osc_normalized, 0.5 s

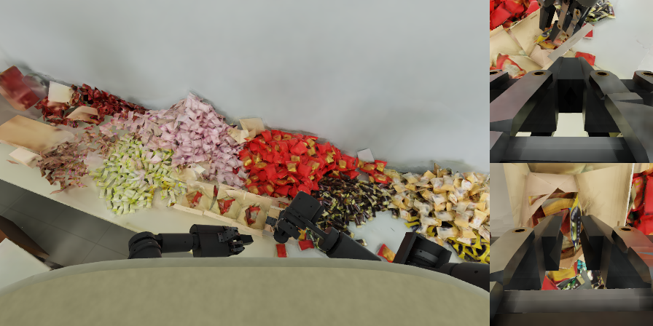R 461 -143 78, 43 -11 -90, 84 -31 44, 16. L 371 -15 153, 25 -72 -64, -94 -33 0, 0. Base. Camera 119 -1 865, 64 -1 -77, 0 -100 1

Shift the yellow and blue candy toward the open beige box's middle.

[0.023, -0.035, 0.167, 0.385, 0.547, 0.049, -0.14, 0.000, 0.000, 0.000, 0.000, 0.000, 0.000, 1.00, 0.000, 0.000, 0.000]
